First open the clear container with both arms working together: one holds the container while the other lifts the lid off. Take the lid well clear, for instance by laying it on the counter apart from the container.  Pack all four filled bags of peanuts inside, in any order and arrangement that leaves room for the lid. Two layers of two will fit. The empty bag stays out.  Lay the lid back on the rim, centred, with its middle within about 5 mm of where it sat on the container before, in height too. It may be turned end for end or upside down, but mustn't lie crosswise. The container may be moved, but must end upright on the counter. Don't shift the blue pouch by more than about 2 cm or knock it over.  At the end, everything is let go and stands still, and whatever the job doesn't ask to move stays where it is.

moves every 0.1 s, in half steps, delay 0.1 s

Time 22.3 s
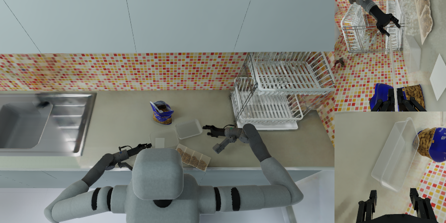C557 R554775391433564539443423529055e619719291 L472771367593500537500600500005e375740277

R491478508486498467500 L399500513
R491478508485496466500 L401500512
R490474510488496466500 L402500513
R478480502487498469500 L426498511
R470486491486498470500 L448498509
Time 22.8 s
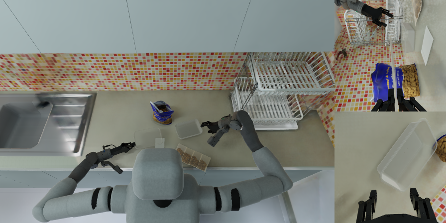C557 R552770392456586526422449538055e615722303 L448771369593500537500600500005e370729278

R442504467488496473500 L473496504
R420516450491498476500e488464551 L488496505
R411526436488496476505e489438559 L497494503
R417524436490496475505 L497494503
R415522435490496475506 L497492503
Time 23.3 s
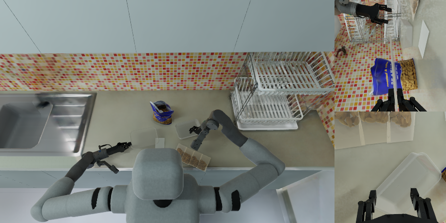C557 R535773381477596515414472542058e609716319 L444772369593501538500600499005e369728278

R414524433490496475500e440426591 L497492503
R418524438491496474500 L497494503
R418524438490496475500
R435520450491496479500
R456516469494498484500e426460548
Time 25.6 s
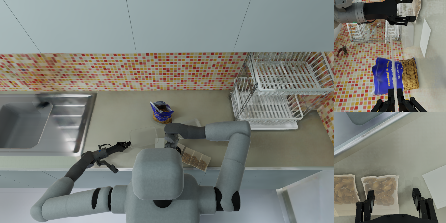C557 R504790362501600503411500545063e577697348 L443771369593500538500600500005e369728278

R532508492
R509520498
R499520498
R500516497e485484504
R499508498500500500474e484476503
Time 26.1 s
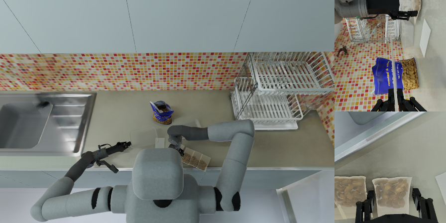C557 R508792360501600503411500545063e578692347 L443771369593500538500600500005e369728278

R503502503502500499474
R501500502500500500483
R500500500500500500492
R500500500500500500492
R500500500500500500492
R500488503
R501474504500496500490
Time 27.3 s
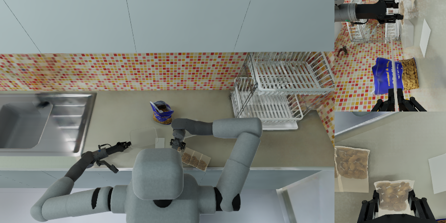C557 R511781368497600505404495526045e582682343 L443771369593500538500600500005e369728278

R532490567508466506490
R533494566505468506490
R535494567506468508490
R533494566506468508490
R532496564505468506490
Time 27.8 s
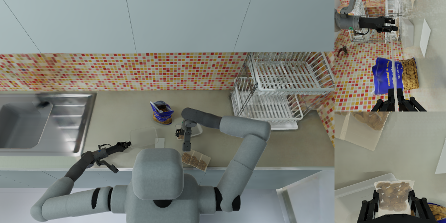C557 R519779385488599510401489493045e588681340 L443771369593500538500600500005e369728278

R523496551504476505490
R518496537503484503490e512524498
R507498518503490503490e510520500
R499500506
hold
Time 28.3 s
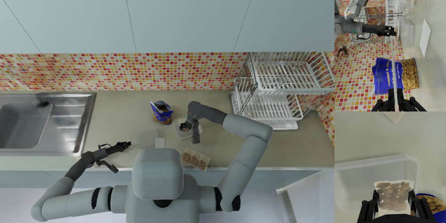C557 R524778395483598511404486476045e590685339 L443771369593500538500600500005e369728278

hold
hold
R503526495500496500490
R510554490500492500490
R504560489
R498550494
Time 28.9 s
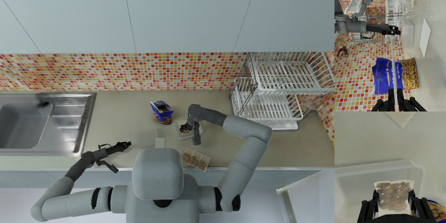C557 R524784394483598511405486472045e591688340 L443771369593500538500600500005e369728278

R496534501
R496526501
R498514501499500498514
R499508498499500498509
R500504500500500500505e503510500
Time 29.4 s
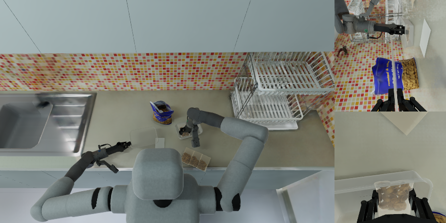C557 R523791394483598510405486472051e589692341 L443771369593500538500600500005e369728278

Re504510499
hold
hold
hold
R504476499
R509454495
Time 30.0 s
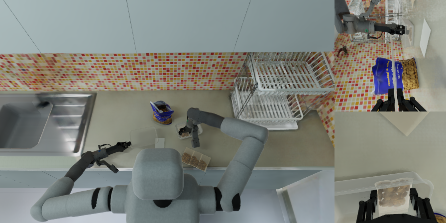C557 R524791394483598509405486472054e590692341 L443771369593500538500600500005e369728278

R503442479499512498500
R500444459497520497500
R493462441498526494507
R491478432496534493507
R488488422494534492509e510494490
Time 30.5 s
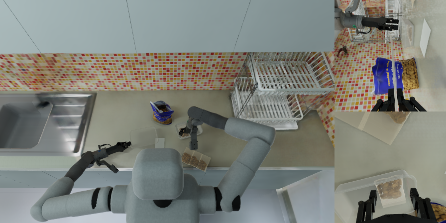C557 R524780384488599510401489490058e593685337 L443771369593500538500600500005e369728278

R489490424495534494505e508496494
R483498423493536495500
R486504423494534492500
R486510423494534492500
R485512422495534494500
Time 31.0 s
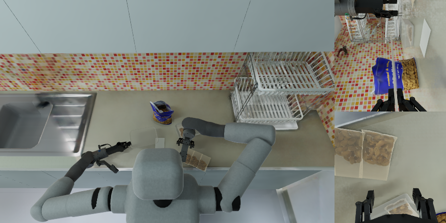C557 R521779365497600506403496526064e593683337 L443771369593500538500600500005e369728278

R486510436495526497500e478482511
R491508451495518497500e476476509
R499502483499508496500
R498502494
hold
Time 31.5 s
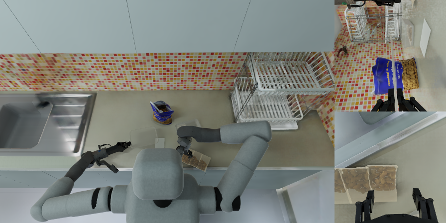C557 R519781354502600503410500543064e589681339 L443771369593500538500600500005e369728278

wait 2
R500534500500502500500
R502570499500504500500
R505560493
R504534492
R481514508
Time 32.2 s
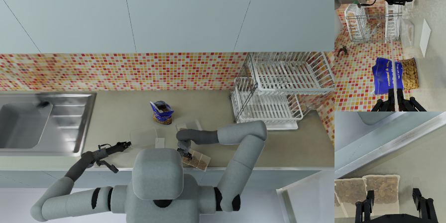C557 R519790354502600503410500544064e587685342 L443771369593500538500600500005e369728278

R464506516
R472490513
R491478505e492478499
R518484493e514474486
R537496485
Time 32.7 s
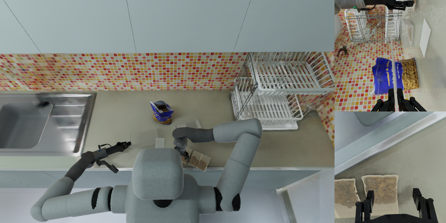C557 R515789355502600503410500544064e583685344 L443771369593500538500600500005e369728278

R527512486
R506520495
R500520497
R500516497
R499510498500502500472
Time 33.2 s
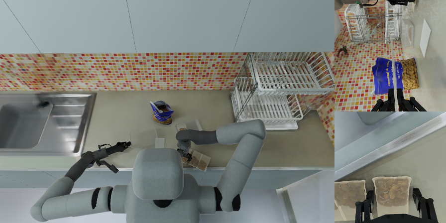C557 R519792354502600503410500544064e586684342 L443771369593500538500600500005e369728278

R500506500500502500472
R500502500500500500482
R502502499500500500492
R502502499500500500492
R500502500500500500492
R501488502500498500490
R504474505
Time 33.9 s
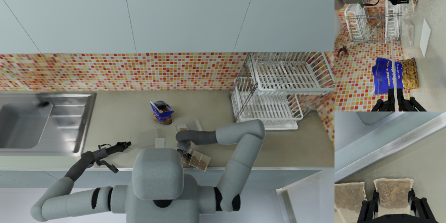C557 R519793354502600503410500545045e586684342 L443771369593500538500600500005e369728278

R510446525503486500490
R515426547506474501490
R523440572508468501490
R529466585508466501490
R536482587507466499490
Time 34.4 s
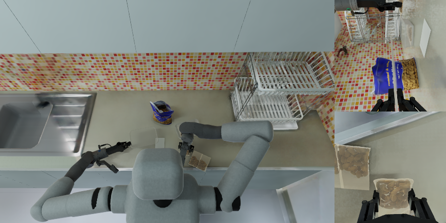C557 R523781363501600506403499525045e589678338 L443771369593500538500600500005e369728278

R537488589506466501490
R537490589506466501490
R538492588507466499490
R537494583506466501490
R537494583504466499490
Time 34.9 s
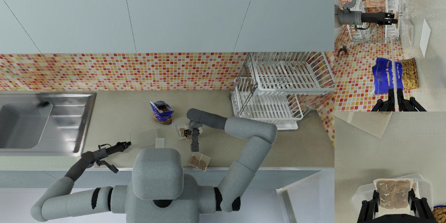C557 R531779383499599511400499494045e591678336 L443771369593500538500600500005e369728278

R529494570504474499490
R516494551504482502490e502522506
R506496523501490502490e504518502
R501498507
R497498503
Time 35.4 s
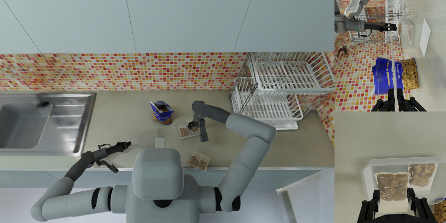C557 R538778398496599513404500472041e591682338 L443771369593500538500600500005e369728278

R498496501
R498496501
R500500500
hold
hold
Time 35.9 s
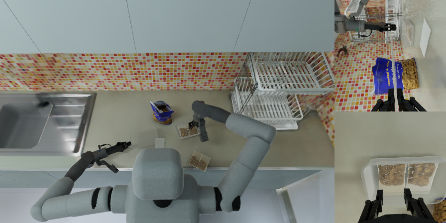C557 R538778398496599513404500472035e591683338 L443771369593500538500600500005e369728278

hold
hold
R498522504487502497521
R496546508476506493521
R496556508485504494513
R501554504
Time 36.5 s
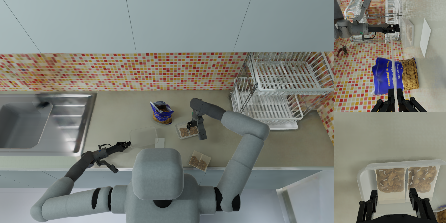C557 R537784399498600504404499474054e586685342 L443771369593500538500600500005e369728278

R503544497
R502534499
R500524500
R500516500
R500508500500500500482
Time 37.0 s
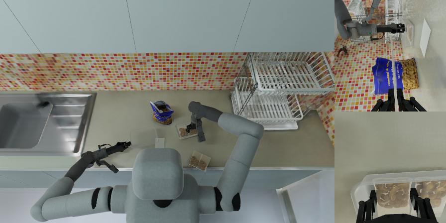C557 R537793399499600503403500474055e584690344 L443771369593500538500600500005e369728278

R500504500500500500482
R500502500500500500487
R500502500500502500488
R500502500500502500488
hold
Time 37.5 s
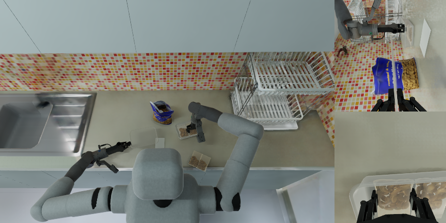C557 R537793399499600503403500474049e584691344 L443771369593500538500600500005e369728278

hold
R500488500506498501490
R500474500510498502490
R499468498514498504490
R497466500517498504490
R496480498510498502490
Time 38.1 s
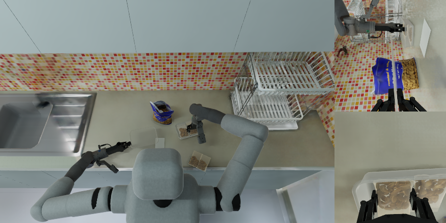C557 R537790399497599510404500473050e588689342 L443771369593500538500600500005e369728278

R497490500
R498494501
R500494503
R500496503
R500496503
R500496503
hold
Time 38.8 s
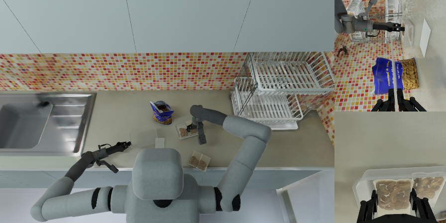C557 R537788398496599513404500473050e590688340 L443771369593500538500600500005e369728278

hold
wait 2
R502512499
R500522497
R500526497
R500526500
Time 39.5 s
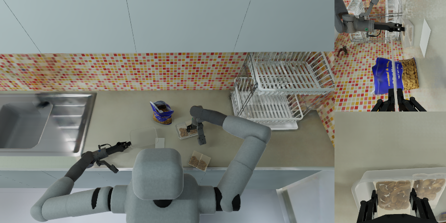C557 R537790399496599514404500473050e590688340 L443771369593500538500600500005e369728278

R500518500500500500514
R500510497498500501507
R500504497
R502504499
hold
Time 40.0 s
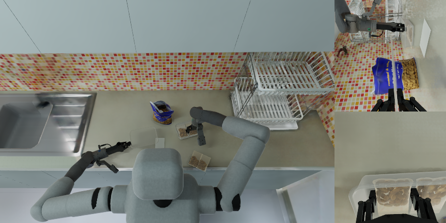C557 R537792399496599513404499473056e590689341 L443771369593500538500600500005e369728278

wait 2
R502478496
R502454493
R500438474500508500500
R494436455500516500500
R491456432497526500505
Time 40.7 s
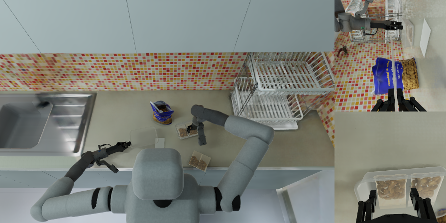C557 R537786396496599512403499476056e591686339 L443771369593500538500600500005e369728278

R491474417497534500505
R491486407494536499507e530496473
R489488405494536499505e527500476
R485498406494536502500
R485506406496534501500
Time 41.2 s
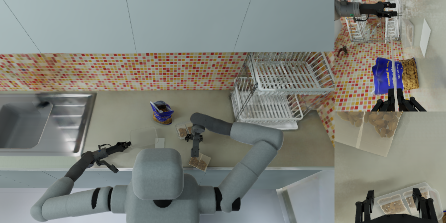C557 R534779373500600508401499511064e598682332 L443771369593500538500600500005e369728278

R488512406494536499500
R490514402493536501500
R493512423494528499500
R495510440494520499500e494484499
R496504470497510500500e493482501
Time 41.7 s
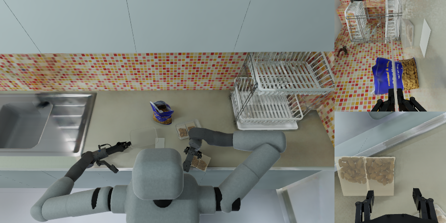C557 R532781353501600504408500539064e601683329 L443771369593500538500600500005e369728278

R502500493
hold
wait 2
R500532500
R500566500
R502558493
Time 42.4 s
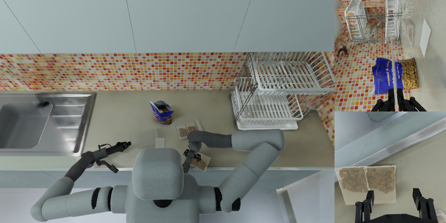C557 R531786350501600504409499542064e599682331 L443771369593500538500600500005e369728278

R502534493
R481514508
R463506518
R472492513
R491480505
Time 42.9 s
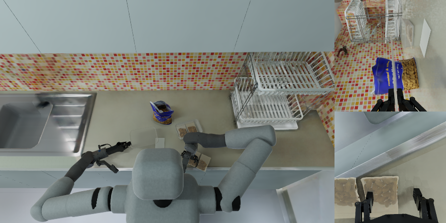C557 R527792351502600503410500543065e595685336 L443771369593500538500600500005e369728278

R519486492
R537494485
R527512486
R505520496
R499520498
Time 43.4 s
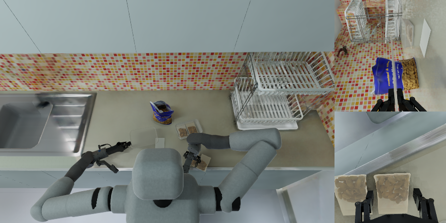C557 R531791349502600503409500543065e598684333 L443771369593500538500600500005e369728278

R500516500
R500510500500502500471
R500506500500502500471
R500504500500500500481
R500502500500500500492
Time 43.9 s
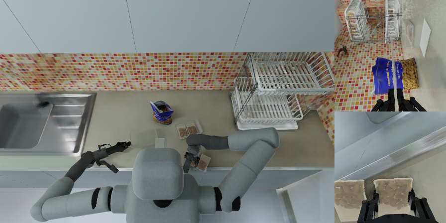C557 R531793349502600503410500543045e597686334 L443771369593500538500600500005e369728278

R500502500498500501492
R500502500498500501492
R500490503500498500490
R499476506
R496448527503488500490
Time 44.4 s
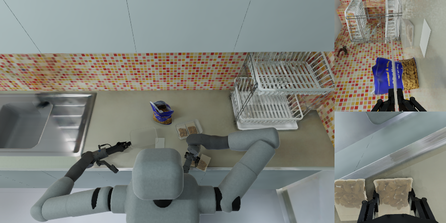C557 R531792349502600503409500542045e597685334 L443771369593500538500600500005e369728278

R491428546506476501490
R486442574508470501490
R483466586508468501490
R483484589506466501490
R483490589506464501490
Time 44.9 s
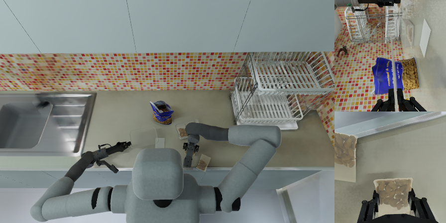C557 R529781363501600507402499518045e595679334 L443771369593500538500600500005e369728278

R484494591507466499490
R483494589507466499490
R481494588506466501490
R481494588506464501490
R486496571503472500490
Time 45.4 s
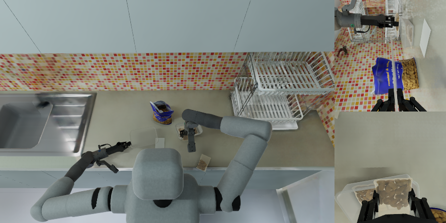C557 R525779384498599511401500487045e588679339 L443771369593500538500600500005e369728278

R489498550503482500490
R495498525503492500490
R498500507e503512503
Re504510502
hold
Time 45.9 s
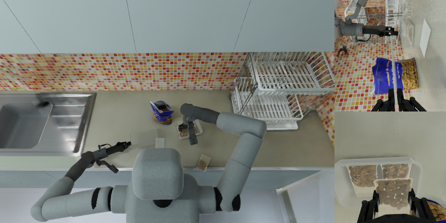C557 R523779394497599514404500472045e584682343 L443771369593500538500600500005e369728278

hold
hold
R501522494
R501546489
R501548489
R501538494
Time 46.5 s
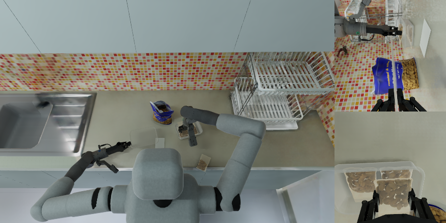C557 R523784394496599514404500472045e584684343 L443771369593500538500600500005e369728278

R500520500498500501514
R500510497498500501509
R500504500500500500505
hold
hold
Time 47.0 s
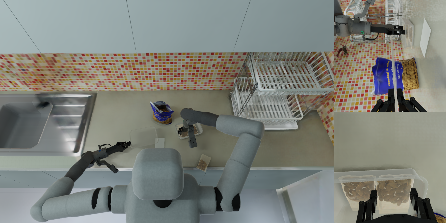C557 R523788394496599513404499472054e584686344 L443771369593500538500600500005e369728278

hold
R502482493
R505462488499502498500
R519456461497516500500
R529462435496526501500
R540474416493532501508
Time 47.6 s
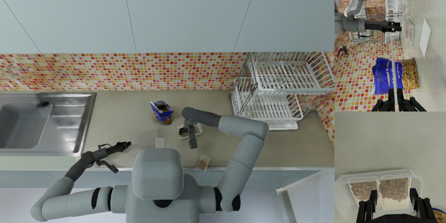C557 R525782390496599512402499478054e586683341 L443771369593500538500600500005e369728278

R542482409492534499508
R543488405492534499509e561500448
R543490405491534502505e561504442
R541498405491536502500
R543506405490536500500
